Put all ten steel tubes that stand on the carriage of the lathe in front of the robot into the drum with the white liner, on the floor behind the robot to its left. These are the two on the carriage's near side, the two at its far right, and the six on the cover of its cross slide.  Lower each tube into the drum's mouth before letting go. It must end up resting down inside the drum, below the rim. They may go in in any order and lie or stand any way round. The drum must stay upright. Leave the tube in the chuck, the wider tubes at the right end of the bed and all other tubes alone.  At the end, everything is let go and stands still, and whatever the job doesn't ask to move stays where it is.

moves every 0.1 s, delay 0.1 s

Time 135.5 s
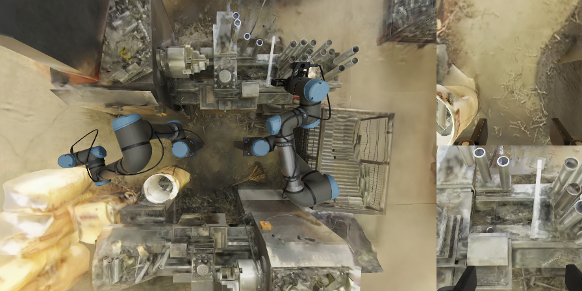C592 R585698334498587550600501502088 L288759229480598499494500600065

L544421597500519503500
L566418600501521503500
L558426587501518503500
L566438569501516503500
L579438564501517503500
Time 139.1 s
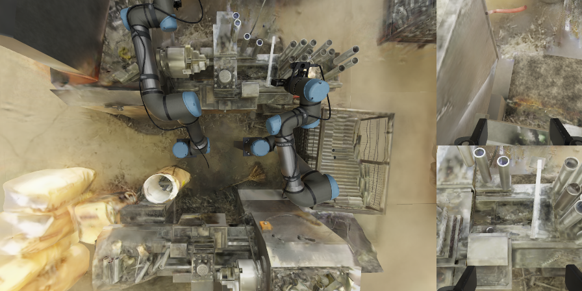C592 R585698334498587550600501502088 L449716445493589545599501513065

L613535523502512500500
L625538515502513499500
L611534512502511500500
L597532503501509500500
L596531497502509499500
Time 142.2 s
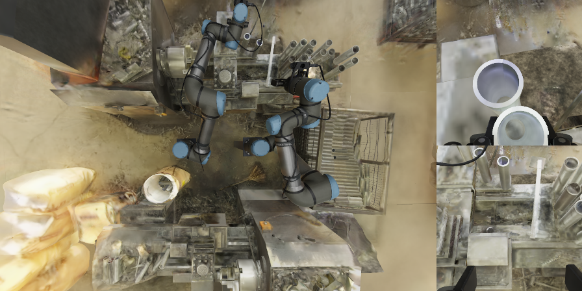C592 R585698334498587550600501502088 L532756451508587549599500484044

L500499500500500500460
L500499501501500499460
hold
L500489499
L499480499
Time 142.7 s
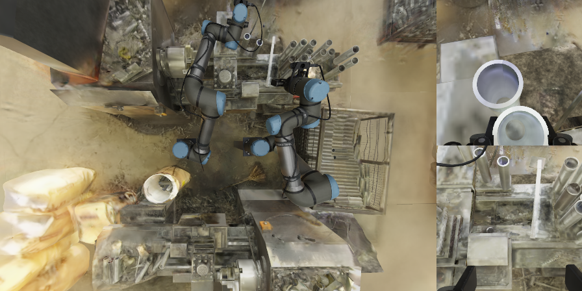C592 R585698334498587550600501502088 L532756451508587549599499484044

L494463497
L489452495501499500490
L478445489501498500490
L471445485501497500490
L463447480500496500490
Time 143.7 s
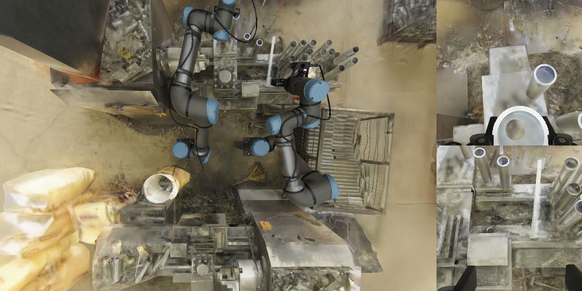C592 R585698334498587550600501502088 L508715436504587549600500492044

L460452478501496499490
L460452477501496499490
L464457480501497500490
L469462482500497500490
L482478490
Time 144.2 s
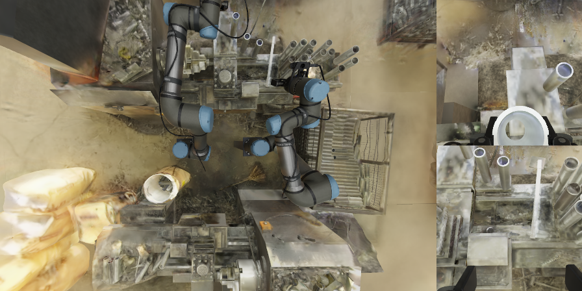C592 R585698334498587550600501502088 L493698427502587549600500497044

L492488496
L500497501
L500498501
L500498501
L500498501
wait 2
L493497500
L473494499500497500490
L442489496499493501490
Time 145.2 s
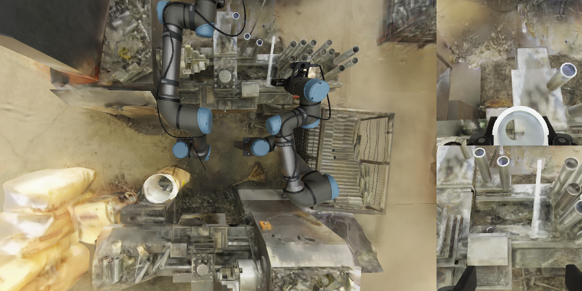C592 R585698334498587550600501502088 L487693425501587550600499499044

L412485491498489501490
L387480482497487501490
L369477470496484500490
L357475455495482500490
L353475439495480500490
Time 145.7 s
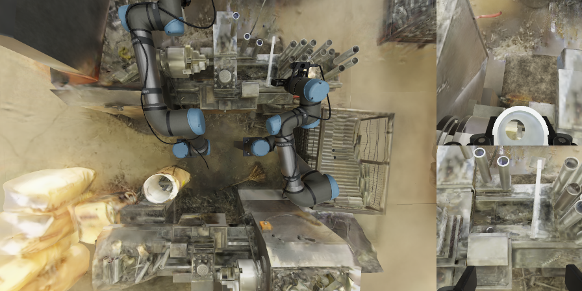C592 R585698334498587550600501502088 L442685417491589545598501518044

L407485456497487500490
L410486446497486500490
L403485428497483499490
L413487435497485499490
L427488429497486498490
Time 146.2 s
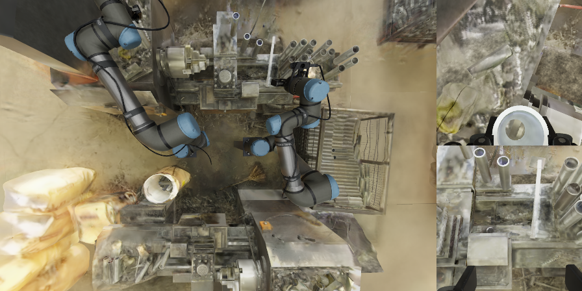C592 R585698334498587550600501502088 L391676388480591536590502544044

L427489414497484498490
L434490423497485499490
L451492424498485498490
L454494415497484497490
L446492384497478497490
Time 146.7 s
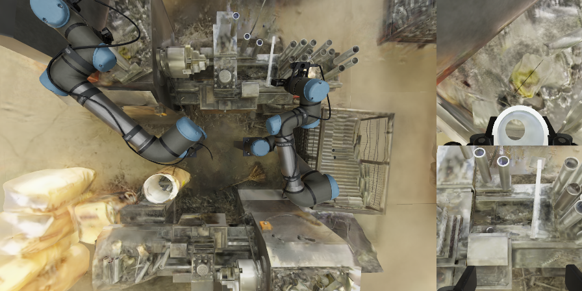C592 R585698334498587550600501502088 L361671348475593526575501566044

L464496396498481497490
L478499408498482497490
L488500422499485497490
L495501438499487497490
L499502455499491497490
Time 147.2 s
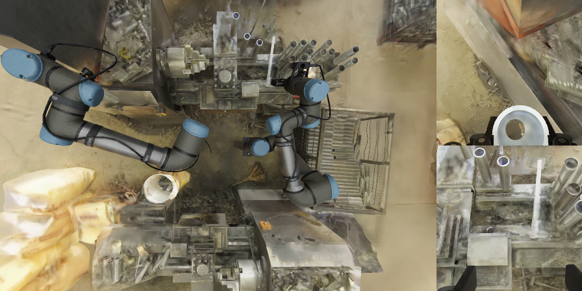C592 R585698334498587550600501502088 L351669307473595517555500584044

L500502474499494498490
L500502489
L500502498
L500501500
L501501500
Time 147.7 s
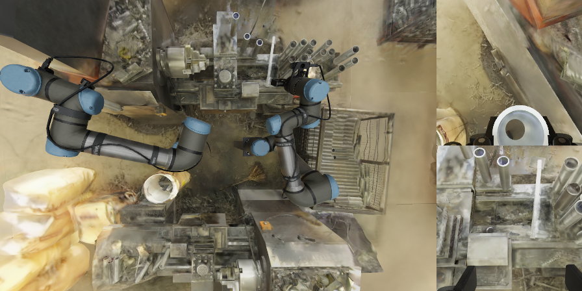C592 R585698334498587550600501502088 L351669300474595515551500586044

L501501500
hold
L494504498
L476512493500497500490
L450526483500492499490
L424542470499487498490
L405559452499483497490
L393574431499480497490
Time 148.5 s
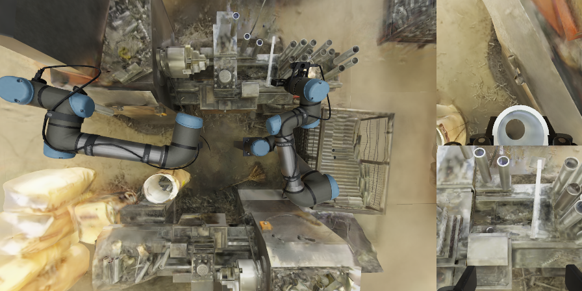C592 R585698334498587550600501502088 L331680292474596512541500591044

L430552449499486498490
L431561434499485498490
L427580408499481497490
L437571415500483497490
L451578404500482497490
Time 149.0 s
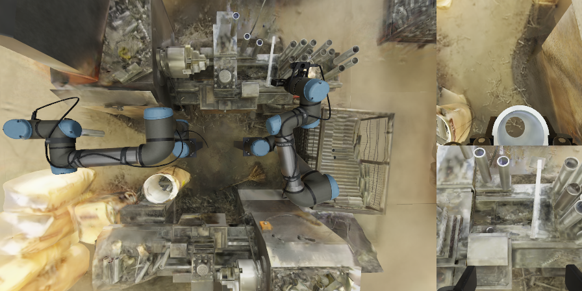C592 R585698334498587550600501502088 L294712258476597503513500599045

L459595380500478497490
L466585392499481497490
L486587389500481497490
L504600374501478497490
L508589387501480497490
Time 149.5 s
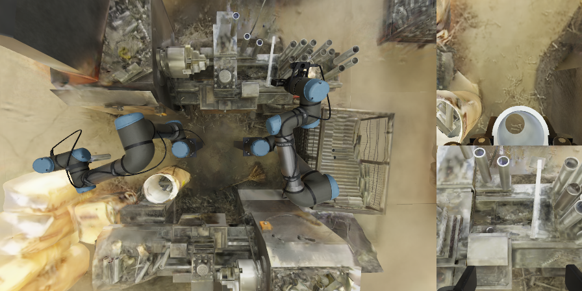C592 R585698334498587550600501502088 L281750210480598496484500599045

L526586397501481497490
L545595391501479497490
L543584403501481496490
L553576420502482497490
L567580423502481498490
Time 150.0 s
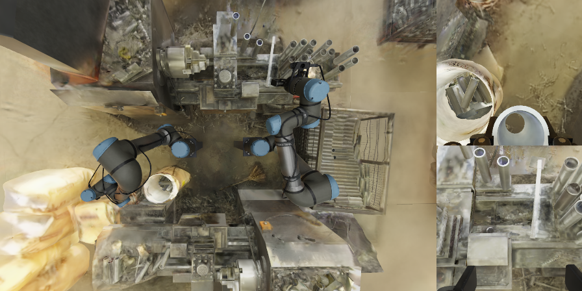C592 R585698334498587550600501502088 L297792160487599493452500588045

L562570433502483498490
L561560451501485498490
L567559456501484498490
L588573450502480497490
L573556468502485498490
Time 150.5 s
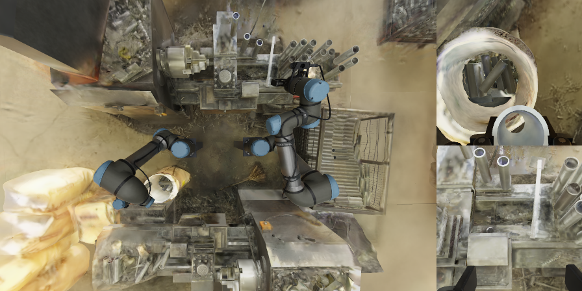C592 R585698334498587550600501502088 L329823134492599492430500572044

L555541481502489499490
L534525490501493500490
L514511497501497500490
L503503500
hold
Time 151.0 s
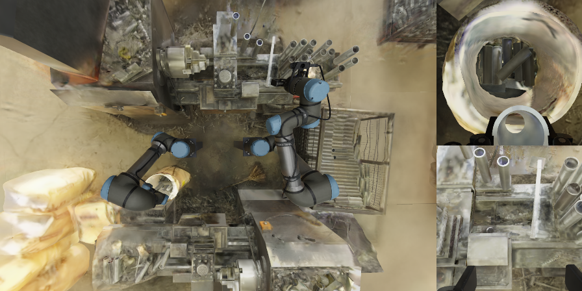C592 R585698334498587550600501502088 L348837127495600494421500561044

hold
hold
L498506497
L494524490
L490550483
L488577479
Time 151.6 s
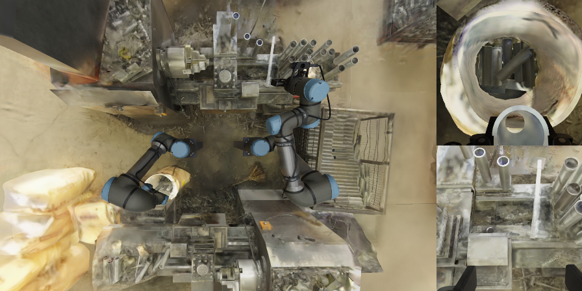C592 R585698334498587550600501502088 L346843125495600493421500562044

L488596481
L491608488
L495609497
L500602505
L502583510
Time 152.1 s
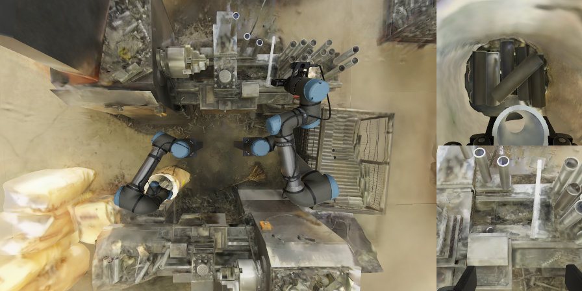C592 R585698334498587550600501502088 L342892119495600493421500562044

L503554510
L501524505
L501505501
hold
hold
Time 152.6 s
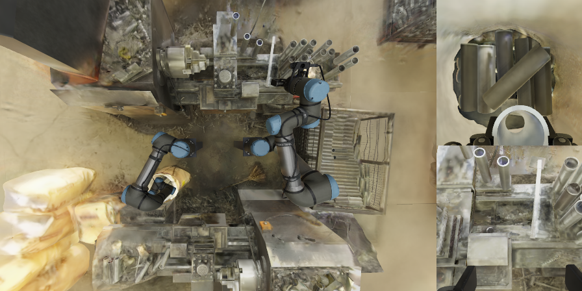C592 R585698334498587550600501502088 L343905121495600494421500562044

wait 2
L500500500500500500521
L500500500500500500521
L500499500499500500521
L500499500500500500517
L500491500
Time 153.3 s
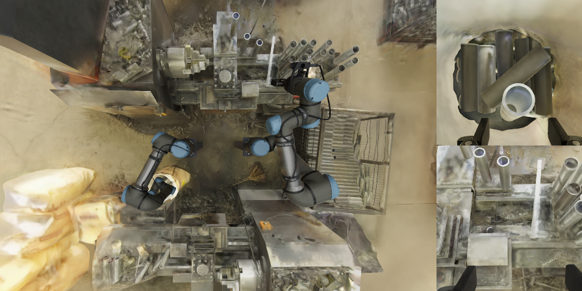C592 R585698334498587550600501502088 L343905121495600493421500562063

L499482500
L499465499
L500456500
L500445500
L500442500
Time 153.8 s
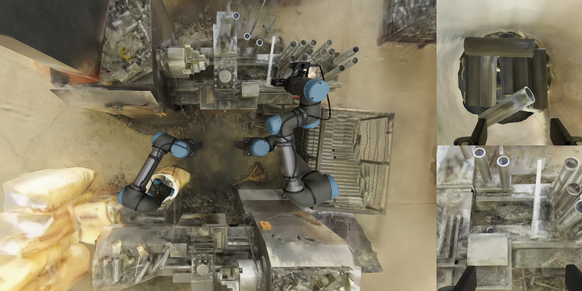C592 R585698334498587550600501502088 L343892121495600494421500562066

L497439503
L495439507499501500500
L488443517499504500500
L483446524499506500500
L477451530500508500500
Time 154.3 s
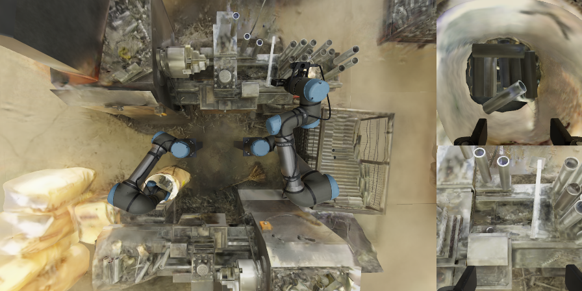C592 R585698334498587550600501502088 L340865125495600493423500564066

L476453533500509500500
L475455534500509500500
L475456535500509500500
L477460531500508500500
L480465527500507500500
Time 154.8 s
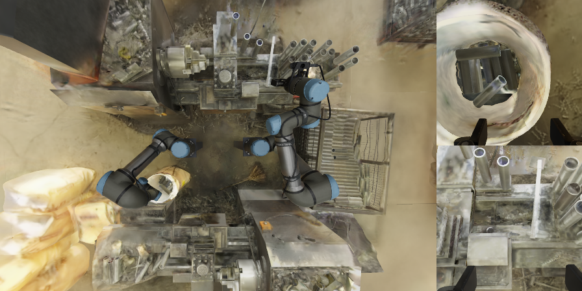C592 R585698334498587550600501502088 L329844139494600494432500573066

L489480516500504500500
L495492507
hold
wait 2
L495496503500501501500
L482484513499505501500
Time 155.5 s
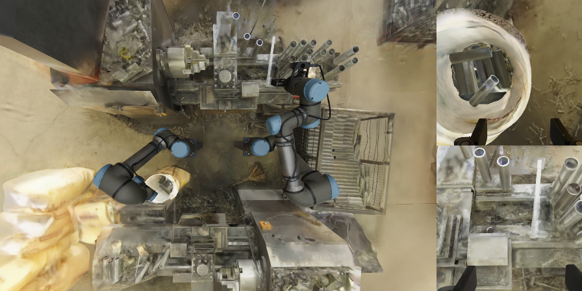C592 R585698334498587550600501502088 L325837145493600494436500577066

L464464527499510502500
L446442546498516503500
L435422566498520504500
L432405589498524504500
L457434563499516503500
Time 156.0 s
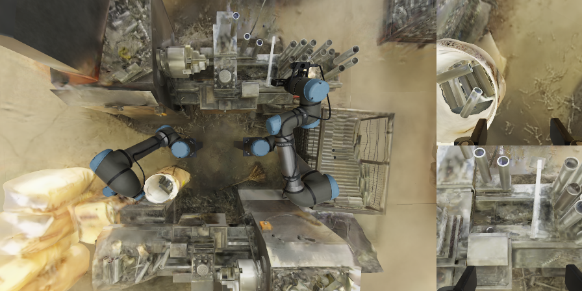C592 R585698334498587550600501502088 L304814164489599494454500589066

L462426578499519504500
L468410604499523504500
L472419592499520504500
L489416599500520504500
L506404620500525504500
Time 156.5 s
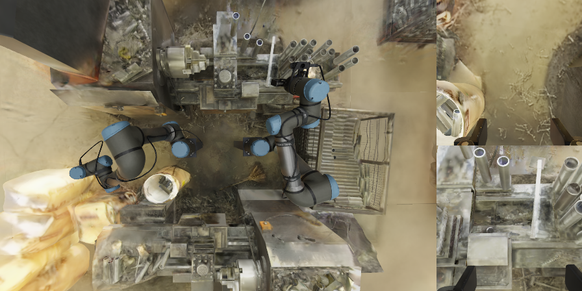C592 R585698334498587550600501502088 L288778203482598498483499599066

L506414608500522504500
L526417603500521504500
L548411612501523505500
L544419599500521505500
L557429585501520504500
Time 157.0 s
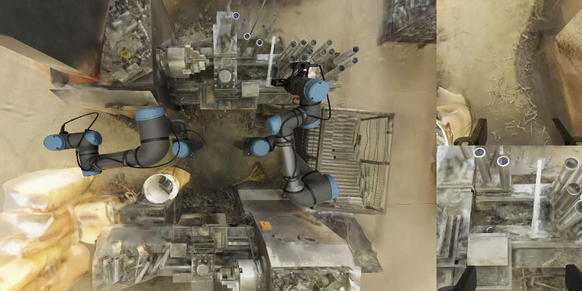C592 R585698334498587550600501502088 L300732261475597507524499597066

L575427584501522503500
L567435573501519504500
L568446555501516503500
L575451547501516503500
L595441553502520504500
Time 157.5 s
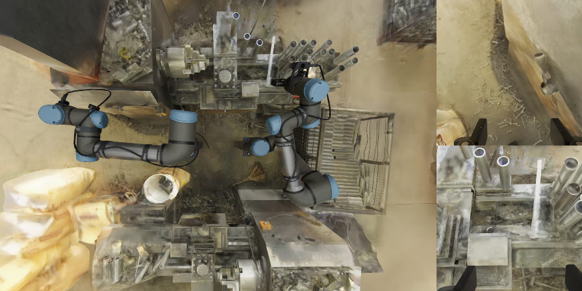C592 R585698334498587550600501502088 L331706291474595516550499586066

L573459533501515503500
L546475518501509501500
L520489507500504501500
L504497501
hold
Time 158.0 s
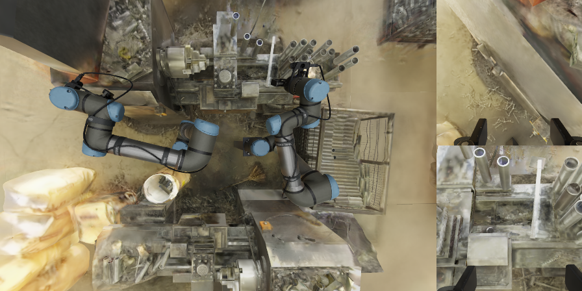C592 R585698334498587550600501502088 L351695300474594521562500578066

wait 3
L499499504
L497498514500503500500
L493495530501506501500
L491492547502510502500
L491491566502512503500
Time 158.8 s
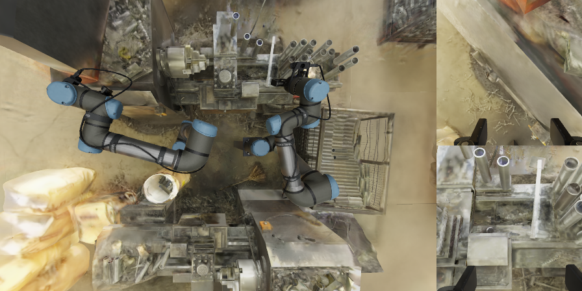C592 R585698334498587550600501502088 L349693309474594523567500574066

L495492584503515504500
L502495601503518504500
L514498616504520504500
L530503631505522503500
L549510642505523503500
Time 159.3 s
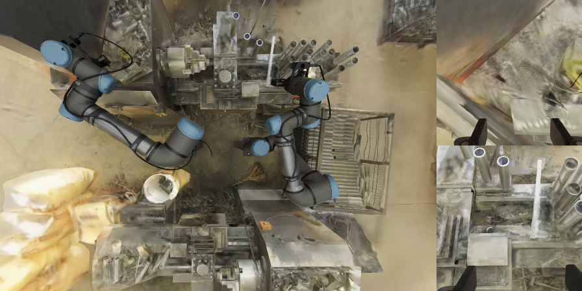C592 R585698334498587550600501502088 L350691351476591534584501555066

L538508593504515502500
L553513595504515502500
L577519609505518502500
L570517596504516501500
L583522590504515501500
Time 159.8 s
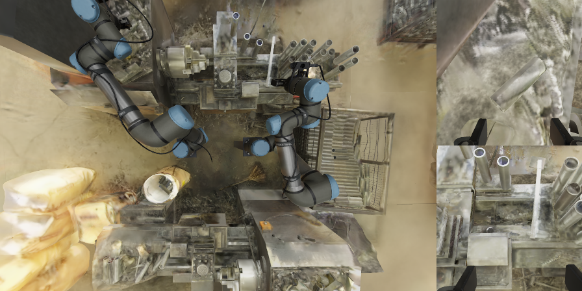C592 R585698334498587550600501502088 L379699409486587547597502525066

L610528595505518501500
L600526582504516501500
L608530569504515500500
L632536568505517499500
L618533558505515499500
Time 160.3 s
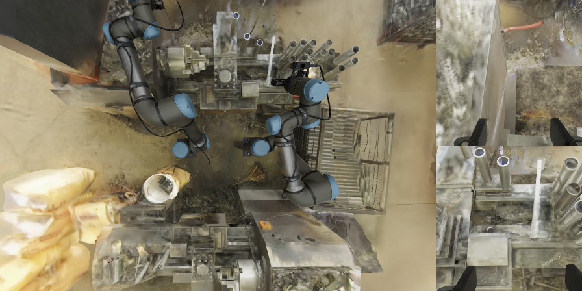C592 R585698334498587550600501502088 L418709440496584554600502504066

L619534543504514499500
L634538534504515499500
L620534529503514499500
L609534515503512498500
L615534508504512498500
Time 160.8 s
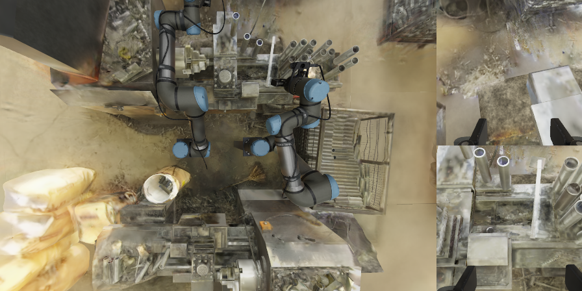C592 R585698334498587550600501502088 L477726461511580559598501480066

L601530506503510499500
L585527499502509499500
L578525495502508499500
L590529492502509498500
L554517494501505499500
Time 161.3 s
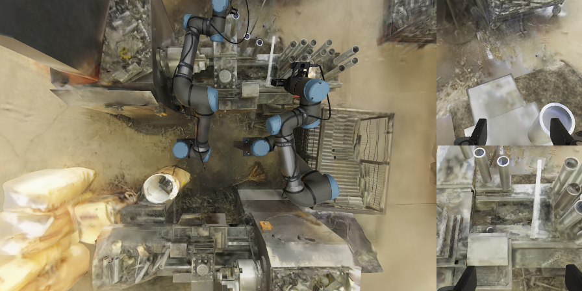C592 R585698334498587550600501502088 L524740462523577559593500464066

L523507497
L505502499
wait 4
L502504504
L504508508
L504508507
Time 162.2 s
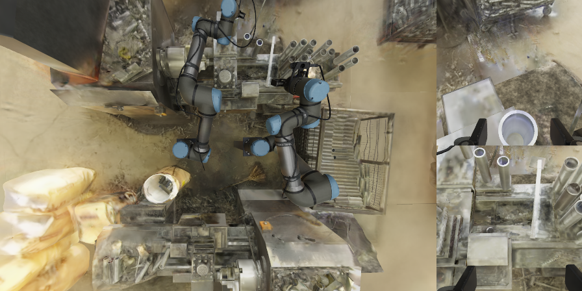C592 R585698334498587550600501502088 L529743462525577559592500462066

L502510503
L501513500
L501518500
L500519500
L500518500
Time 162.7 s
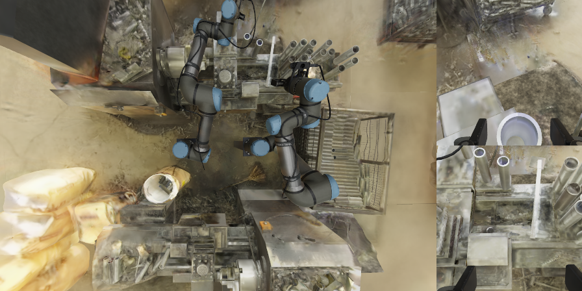C592 R585698334498587550600501502088 L530748463525577559592500462066

L500519500
L501519500
L501516500
L500510500500500500460
L500504499500500500460
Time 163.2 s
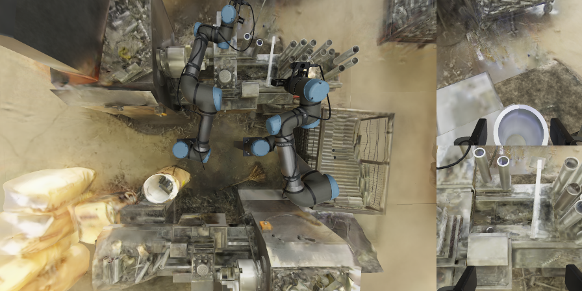C592 R585698334498587550600501502088 L530755463525577559592500462066

L500502499500500500460
L501500500500500500460
L501500500500500500460
L500499500500500500460
L500499500500500500460
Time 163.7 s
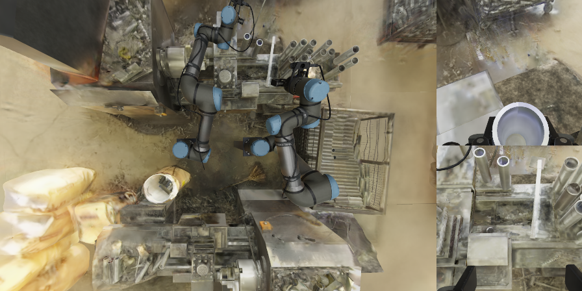C592 R585698334498587550600501502088 L530756463525577559592500462046

hold
L500490500
L500481500
L498463499
L495451497
L488442493
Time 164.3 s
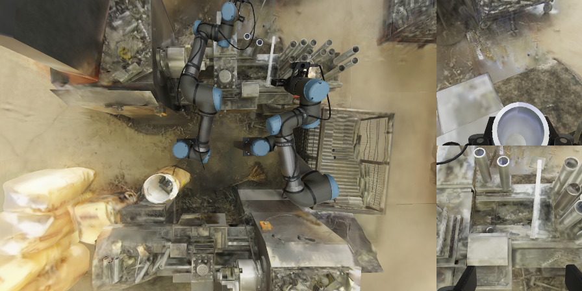C592 R585698334498587550600501502088 L530749463524577559592500462046

L482440491501499499490
L477438488501498499490
L476439487
L475441486500498500490
L475441486500498500490
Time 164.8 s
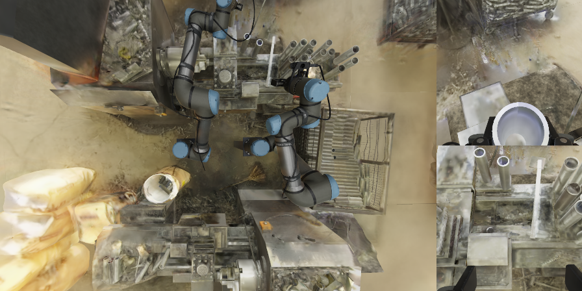C592 R585698334498587550600501502088 L521723458524577559593499464046

L475439486501497500490
L475439486
L478446488
L480452489501499500490
L489471494
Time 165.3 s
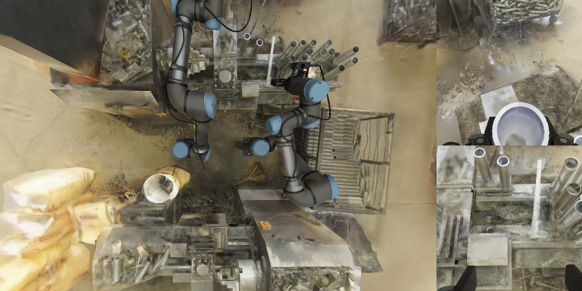C592 R585698334498587550600501502088 L511698451522577560594499467046

L495485497
L499496500
hold
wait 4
L492497500500499500490
L469492498499496501490
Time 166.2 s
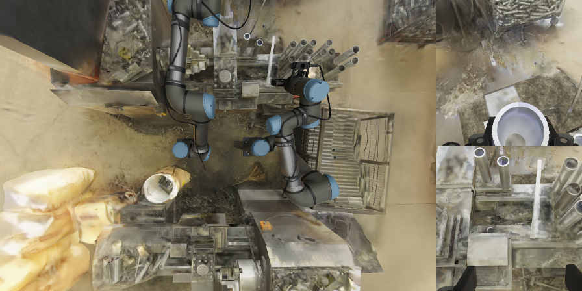C592 R585698334498587550600501502088 L508693450521576561594500467046

L435485495497493501490
L400480488496489502490
L373474477495486503490
L353472460494484503490
L402481470495489502490
